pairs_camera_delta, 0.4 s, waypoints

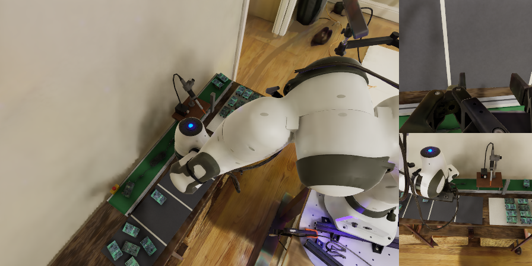R -61 141 965, -11 47 88, -62 66 -43, 59. Camera 993, 0 -51 -86

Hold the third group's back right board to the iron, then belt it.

position x=-46 y=+41 z=-12 rotation rx=+1.1 ry=+1.2 rz=-1.3
